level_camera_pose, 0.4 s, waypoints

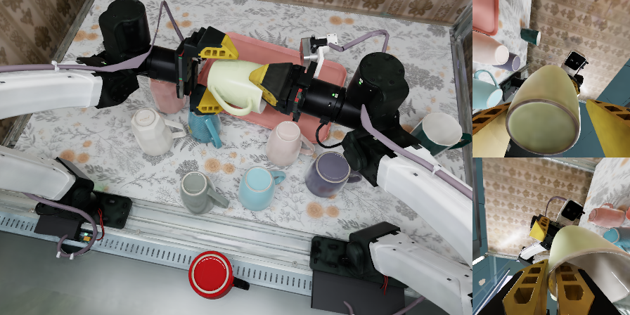R 32 419 331, -92 2 38, 11 97 22, 6. L -14 448 353, 97 6 -23, 12 -95 27, 92. Camera 701, 0 91 41, 100 0 0
R508605333408502538511597522006 L497612338597506477512405527092

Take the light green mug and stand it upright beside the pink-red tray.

R515603332409501541510598519000 L491612341597507478513404526093
